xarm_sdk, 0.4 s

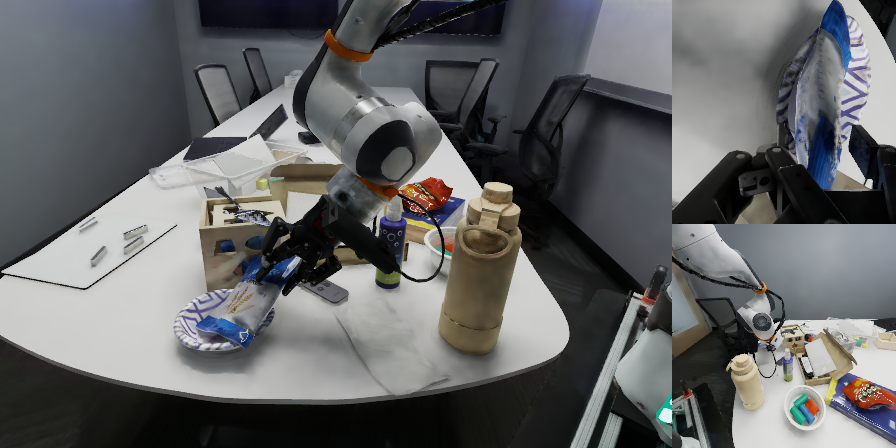R 512 235 84, 38 54 -75, 37 65 66, 49. Camera 78 566 448, 61 -67 -43, -73 -68 2
arm.set_servo_cartesian([512.4, 234.7, 84.5, 138.3, 3.0, 148.1])
arm.set_gripper_position(470)

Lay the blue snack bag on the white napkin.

arm.set_servo_cartesian([512.5, 232.5, 87.6, 138.1, 3.0, 147.9])
arm.set_gripper_position(471)
